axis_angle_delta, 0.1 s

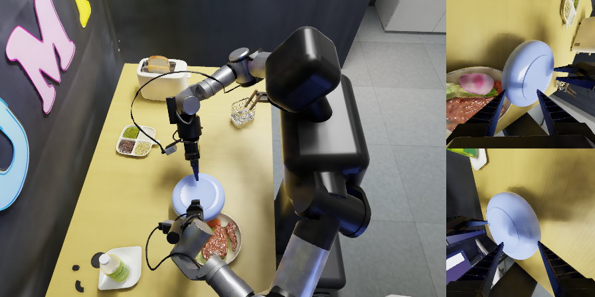R 353 -58 109, -8 63 -78, 9 -77 -63, 75. L 334 100 110, 8 -62 -78, 10 -77 63, 71. Camera 228 516 1183, 2 -55 -84, -100 -5 0

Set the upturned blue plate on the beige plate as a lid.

right position: -1.1 3.5 0.5; rotation: 0.38 -0.16 0.91 2.6; gripper: 7.3
left position: -1.5 2.2 0.4; rotation: -0.47 -0.05 0.88 2.2; gripper: 7.0
